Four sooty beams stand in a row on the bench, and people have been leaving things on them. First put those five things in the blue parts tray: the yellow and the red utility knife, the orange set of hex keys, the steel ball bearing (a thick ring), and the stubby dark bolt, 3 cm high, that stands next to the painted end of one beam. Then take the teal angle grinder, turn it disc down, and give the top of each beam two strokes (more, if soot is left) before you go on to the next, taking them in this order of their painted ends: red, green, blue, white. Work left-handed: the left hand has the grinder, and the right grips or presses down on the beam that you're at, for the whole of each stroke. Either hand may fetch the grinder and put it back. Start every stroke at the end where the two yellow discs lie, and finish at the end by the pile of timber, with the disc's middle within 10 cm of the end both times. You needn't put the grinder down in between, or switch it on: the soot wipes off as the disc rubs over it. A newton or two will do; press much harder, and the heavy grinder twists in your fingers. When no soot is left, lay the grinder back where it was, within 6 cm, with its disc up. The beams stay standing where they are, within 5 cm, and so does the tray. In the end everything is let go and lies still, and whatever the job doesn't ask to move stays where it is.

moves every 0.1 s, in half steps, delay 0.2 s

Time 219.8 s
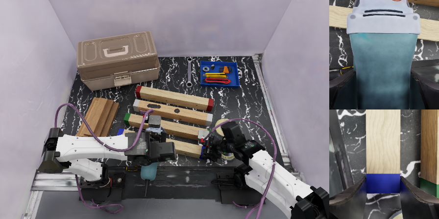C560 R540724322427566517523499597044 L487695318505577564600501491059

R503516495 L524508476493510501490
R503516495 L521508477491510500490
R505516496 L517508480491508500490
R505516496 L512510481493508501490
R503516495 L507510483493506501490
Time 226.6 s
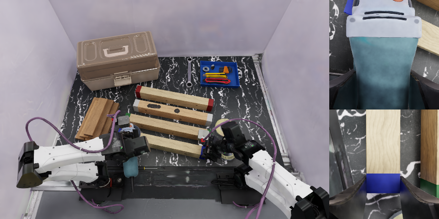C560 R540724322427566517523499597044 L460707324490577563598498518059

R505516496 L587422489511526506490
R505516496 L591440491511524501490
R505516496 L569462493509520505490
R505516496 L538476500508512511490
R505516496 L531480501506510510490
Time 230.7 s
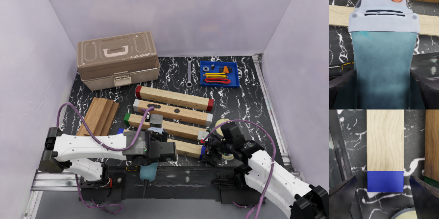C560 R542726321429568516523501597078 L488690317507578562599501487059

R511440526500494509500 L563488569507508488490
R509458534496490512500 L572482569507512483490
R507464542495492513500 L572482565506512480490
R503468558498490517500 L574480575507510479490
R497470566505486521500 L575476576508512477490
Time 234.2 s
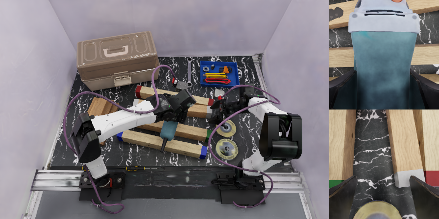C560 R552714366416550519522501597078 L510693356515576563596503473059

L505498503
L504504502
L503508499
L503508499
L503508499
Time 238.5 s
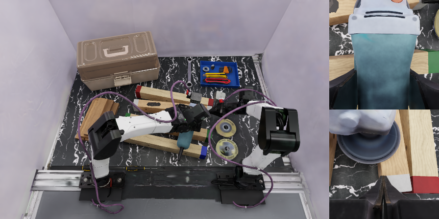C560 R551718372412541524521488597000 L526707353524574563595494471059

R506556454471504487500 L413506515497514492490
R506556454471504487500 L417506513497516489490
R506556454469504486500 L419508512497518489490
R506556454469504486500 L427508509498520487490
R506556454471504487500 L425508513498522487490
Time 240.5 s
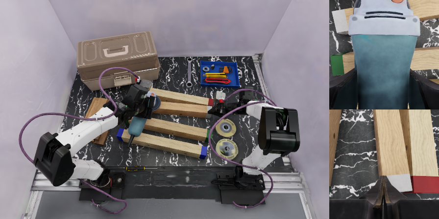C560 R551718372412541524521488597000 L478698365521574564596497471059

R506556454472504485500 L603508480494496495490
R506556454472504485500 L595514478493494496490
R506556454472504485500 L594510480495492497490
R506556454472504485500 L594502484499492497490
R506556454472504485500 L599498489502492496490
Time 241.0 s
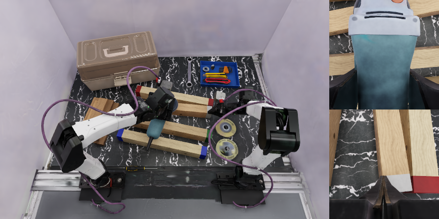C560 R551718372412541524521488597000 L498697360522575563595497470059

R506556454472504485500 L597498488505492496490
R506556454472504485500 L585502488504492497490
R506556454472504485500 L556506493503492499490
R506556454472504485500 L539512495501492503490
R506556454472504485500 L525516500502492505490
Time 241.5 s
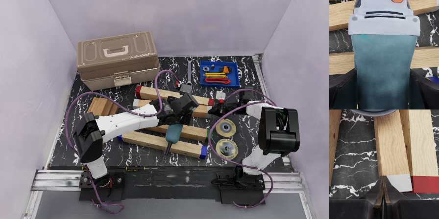C560 R551718372412541524521488597000 L518697355522574563595497471059

R506556454472504485500 L522514505503492506490
R506556454472504485500 L521512507504492505490
R506556454472504485500 L520510506504494505490
R506556454472504485500 L517506502503496504490
R506556454472504485500 L515504501
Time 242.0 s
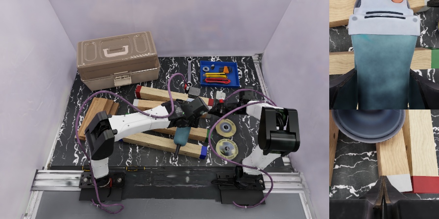C560 R551718372412541524521488597000 L524699353520575563596498472059

R506556454472504485500 L511504501
R506556454472504485500 L508506502504496505490
R506556454472504485500 L505506503504496505490
R506556454472504485500 L499506506504496505490
R506556454471504487500 L496504507504496505490
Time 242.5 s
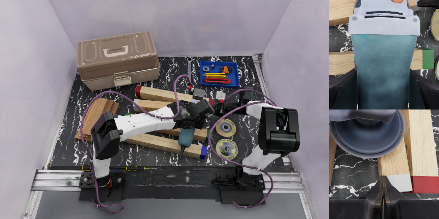C560 R551718372412541524521488597000 L529700352521575563596497472059

R506556454472504485500 L493502510504496505490
R506556454472504485500 L492500511504496505490
R506556454472504485500 L492500511504496505490
R506556454472504485500 L493502510504496505490
R506556454472504485500 L491502509503496504490
R506556454472504485500 L492502507
R506556454472504485500 L493500505
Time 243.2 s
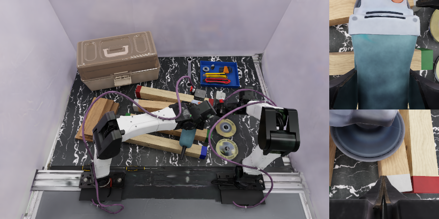C560 R551718372412541524521488597000 L530700352520575563596498472059

R506556454472504485500 L496500503
R506556454472504485500
R506556454472504485500
R506556454472504485500
R500500500500500500500
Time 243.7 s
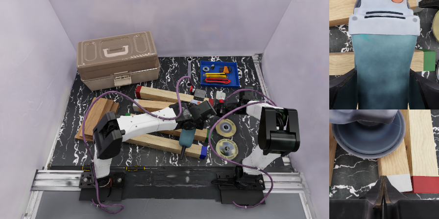C560 R551718372412541524521488597000 L529700352518574564596499473059

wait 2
R501504498
R501504498 L500494500
R501504498 L500488500
R501504498 L492474507
R501504498 L482462513
R501500498499500497540 L460452529497500501490
R500494500499500497540 L442444542494500503490
R503494504502500496540 L444450534494502503490
R501484512505500494516 L432448530493506501490
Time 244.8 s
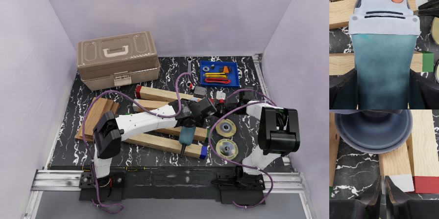C560 R551718371412541523521491597022 L528697355517574565597500475059

R496474516506500492512 L428448516492510498490
R494470520507500490505 L435446504491514495490
R480464530507500483500 L425446492490514493490
R464460533507498479500 L413456490492514494490
R460458533507498479500 L416474483491514495490
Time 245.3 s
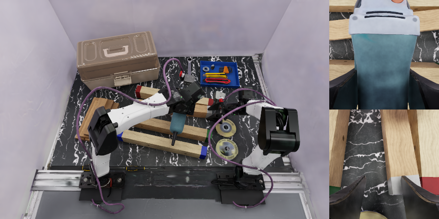C560 R550718369412542520521496598052 L517692365511576564598503480059

R446458537506498476500 L412490483490516497490
R440458545505500473500 L416500483491516495490
R436458548504498475500 L430504479490518493490
R430464551502498474500 L431502482491518491490
R435474550500500475500 L441496487493518487490
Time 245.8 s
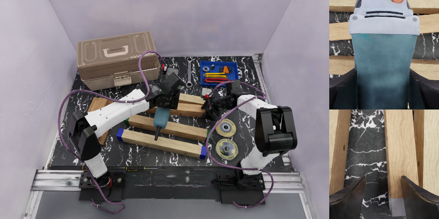C560 R542717370418555515517499599052 L500687368509576564598505481059

R437476546500500475500 L450496487496518486490
R455472538504502484500 L473498488497520485490
R463468537507502488500 L484502487497520485490
R466468534507502490500 L496506486495522484490
R460466538509500491500 L502508488495522484490
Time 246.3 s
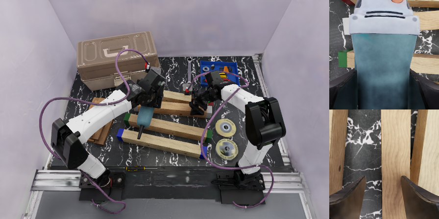C560 R529717375430571507512503599052 L482686368505577563598507483059

R456464536510498494500 L502510488495520484490
R463464532511498497500 L504508488498520483490
R469462533512498499500 L511506488498518483490
R470462532512498499500 L513506489498520483490
R469462533512498499500 L516504490499520481490
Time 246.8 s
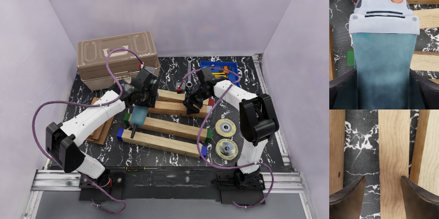C560 R525718376436577504513505599052 L477686369506578562598507482059

R464462533512498502500 L515506490499520481490
R467462532514498503500 L515508490498518483490
R473464529513498505500 L522508489498518483490
R476462528515498506500 L528506490499518481490
R478462529516498508500 L532508490499518481490
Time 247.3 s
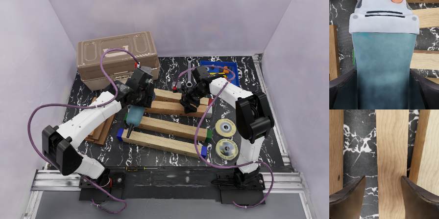C560 R523718377440580502513507599052 L473685369506578562598508481059

R478460529516498508500 L533508488497518480490
R477460531517498511500 L533508488499518481490
R479462527515498510500 L533508488499518481490
R483472520513498509500 L531506489498518483490
R486478513510498507500 L531502493498516483490
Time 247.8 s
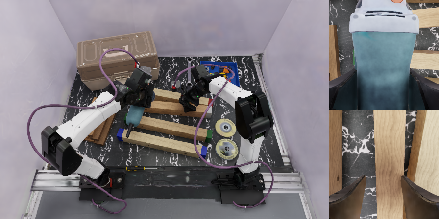C560 R522717379440580504513505599052 L473686368507578562598507481059

R491482509506498505500 L531498501499512486490
R493484505504498505500 L529496504500508487490
R496486503 L524494506501506489490
R498490499 L519494508503504490490
R499492497 L515494510504502493490
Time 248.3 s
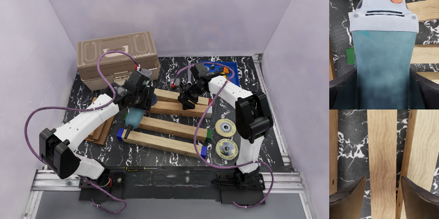C560 R520715381439579506512501599052 L474687366513579559597502475059

R499492497 L511492513505500494490
R499494497 L510492515507500495490
R501494498 L509492514506498497490
L509492514506498497490
L509492514506498497490
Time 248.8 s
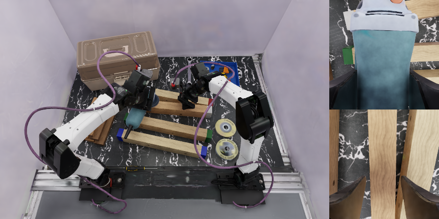C560 R520714381438578506512501599052 L475687366516580558596500473059

R503504499 L509492514506498497490
R503504499 L509492514506498497490
R503504499 L509492514506500497490
R503504499 L509492514506500497490
R503504499 L509492514506500497490
R503504499 L509492514506500497490
R503504499 L509492514506498497490
R501510503500500500500 L509492514506500497490
R499514506502500501500 L509492514506500497490
R497530505 L509492514506500497490
R496544507504500502500 L509492514505500496490
R499560502 L509492514505500496490
R503572495 L510492512505500496490
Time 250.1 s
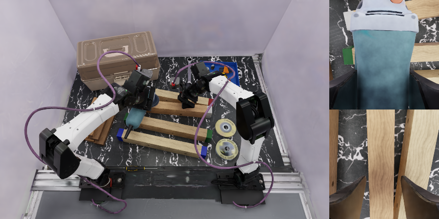C560 R519713382437577508512499599052 L475687366516580558596500473059

R503568495496500498500 L510492512505500496490
R504562493495500497500 L509492514506500497490
R505552496495500497500 L509492514506500497490
R505548494493500496500 L510492512505500496490
R505546491493500496500 L510492512505500496490
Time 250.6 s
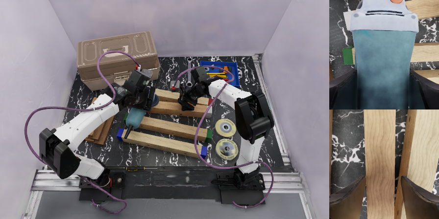C560 R519718382436576510512497599052 L475687366516580558596500473059

R505544491491500495500 L510492512506500497490
R505544491491500495460 L510492512507500495490
R506544492491500495460 L508490511507500495490
R505540498496502495460 L508490511507500495490
R506538501497502494460 L508490511507500495490
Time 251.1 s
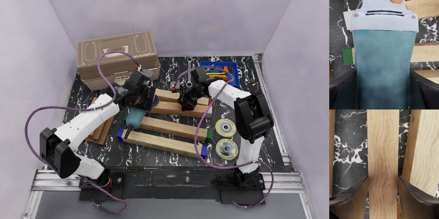C560 R519719381435576508511499599043 L476687366516580558596501473059

R510540507500504491473 L508490511507500495490
R515542497495504488500 L508490511506500497490
R516540495495504488500 L508490511505500496490
R516540495495504488500 L508490511505500496490
R515540492494506490500 L508490511505500494490
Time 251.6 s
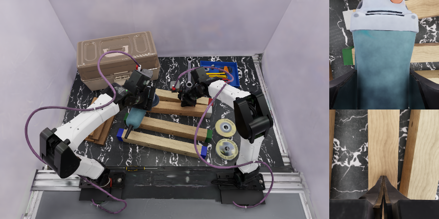C560 R518719382433574508510498599000 L476687366516580558596500473059

R516540490495506488500 L508490511505500496490
R516540483494508490500 L508490511505500496490
R517538477493512487500 L508490511505500496490
R516538470490514488500 L508490511505500496490
R515538463489516487500 L508490511505500494490
R516538456487516486500 L508490511505500496490
R514538451485516485500 L508490511505500496490
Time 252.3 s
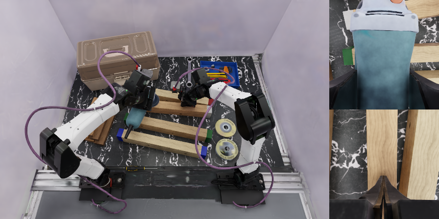C560 R518719382432572512512496599000 L476687366516580558596501473059

R515538449483514484500 L509490509505500496490
R517540446479514484500 L509490509505500496490
R516538440476514485500 L509490509505500496490
R516538440476512485500 L509490509505500496490
R516538439475510487500 L509490509505500496490
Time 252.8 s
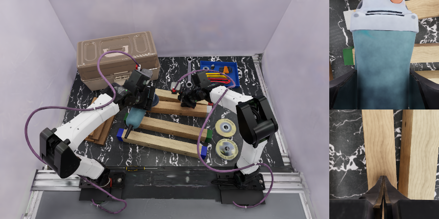C560 R518719382433571519518491598000 L475687366515580558596501474059

R517538437473508486500 L510492507505500496490
R517538437473508488500 L508496506505500496490
R517538437471506487500 L508496506
R517538437471506487500 L508498506
R517538437471504487500 L508498506
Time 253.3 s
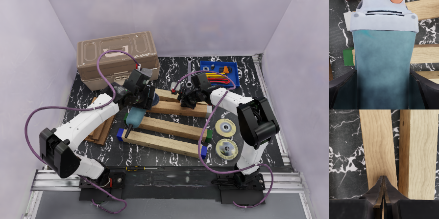C560 R518719382433571523522489597000 L476687366516579559596500474059

R517538437471504487500 L506498505
R516538439473504488500 L506498505
R517538441473502488500 L508498506
R518538444473502488500 L508498506
R519538447473502486500 L508498506
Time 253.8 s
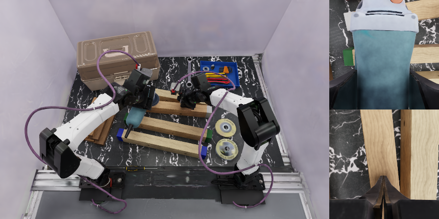C560 R517719381434571523523490597000 L476687366516579559596500474059

R518538448473502486500 L508496506
R519538447473502486500 L508496506
R519538447473500488500 L505496507
R518538448474500489500 L505496507
R518538448474500489500 L505496507
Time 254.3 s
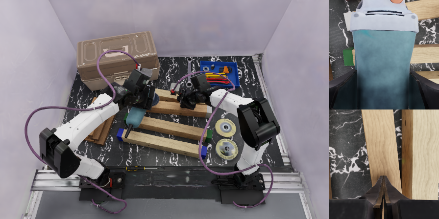C560 R517719381434572524524490597000 L476687366516579559596500474059

R518536448474500489500 L507496508
R518538448474500489500 L507496508
R518538448474500489500 L505496507
R518538448474500489500 L505496507
R500500500500500500500 L507496508
L507496508
L507496508
R502502496 L507496508
R502502496 L507494508505500496490
R502502496 L509492509506500497490
R502502496 L509490509506500497490
R502502496 L508488511506500497490
R502496496 L507490513506500497490
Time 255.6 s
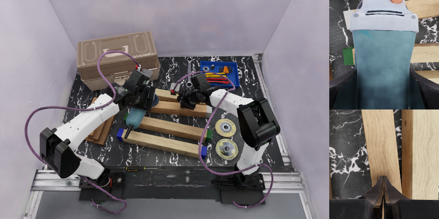C560 R517719381434572524524490597000 L475687366515580558596501474059

R502490496 L507490513506500497490
R497486496493494496540 L508490511506500497490
R494480495486488493540 L508490511506500497490
R490482493481480490540 L508490511506500497490
R487486495478474491531 L508490511506500497490
R486484501487478495527 L507490513506500497490
R490488502494482499516 L507490513506500497490
R495488502499488502500 L507490513506500497490
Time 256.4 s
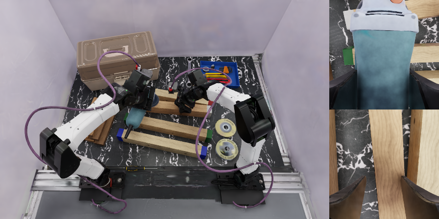C560 R517719379438578512518500598059 L475687366515580558596501474059

R491480504502490505500 L508490511506500497490
R490476506502492505500 L508490511506500497490
R489476508502494505500 L507490513506500497490
R489476508503494508500 L507490513506500497490
R489476508503496508500 L507490513506500497490
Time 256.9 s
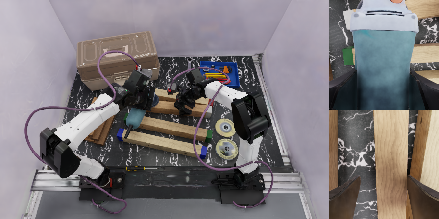C560 R517721379440579508514501599068 L475687366515580558596501474059

R489476508503496508500 L508490511506500497490
R490478506503496508500 L508490511505500494490
R489480508503496506500 L508490511505500494490
R494486508504498505500 L508490511505500496490
R496490507 L509490509506500497490
